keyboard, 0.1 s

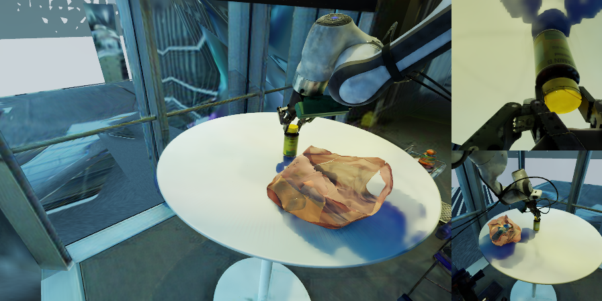R 218 294 684, -4 91 42, -99 1 -13, 40. Camera 404, -1 48 88, 100 2 0

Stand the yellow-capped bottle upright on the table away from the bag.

> x40
